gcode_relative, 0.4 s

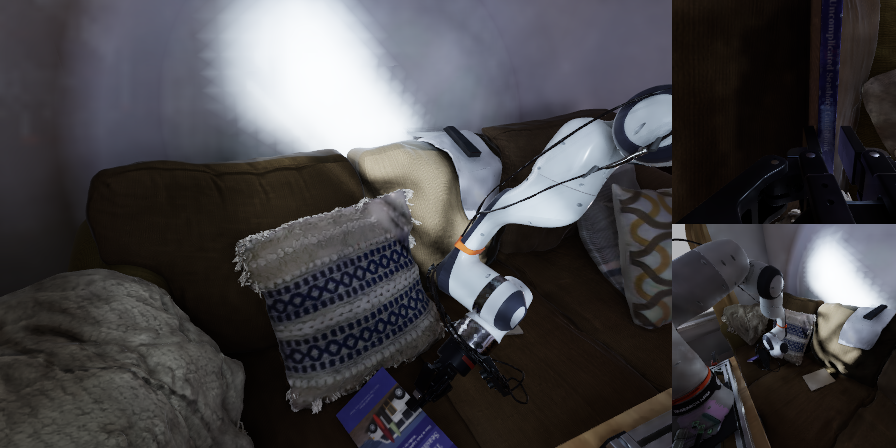R 318 399 237, -22 79 -57, -1 58 81, 19. Camera -15 762 994, 76 -33 -56, -36 -93 7

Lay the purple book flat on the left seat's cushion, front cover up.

G91 G1 X1.0 Y-11.9 Z-24.6 A0.0 B0.2 C0.2 S34.6
